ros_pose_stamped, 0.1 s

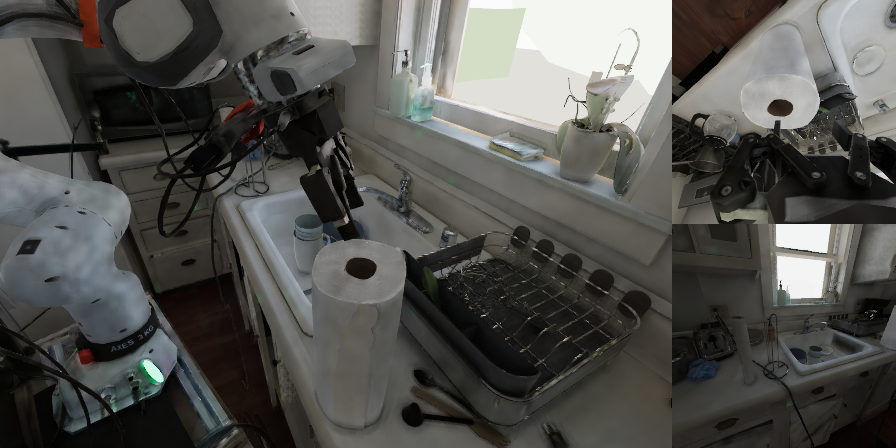R 268 -347 332, 26 -33 -91, 78 62 0, 69. Camera -6 -593 559, 59 60 -54, 72 -70 1
pose: {position: {x: 0.2675, y: -0.3473, z: 0.3317}, orientation: {x: 0.424, y: 0.880, z: -0.092, w: 0.194}}
gripper: {position: 0.0691}

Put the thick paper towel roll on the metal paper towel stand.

pose: {position: {x: 0.2669, y: -0.3508, z: 0.3327}, orientation: {x: 0.425, y: 0.879, z: -0.095, w: 0.194}}
gripper: {position: 0.0695}
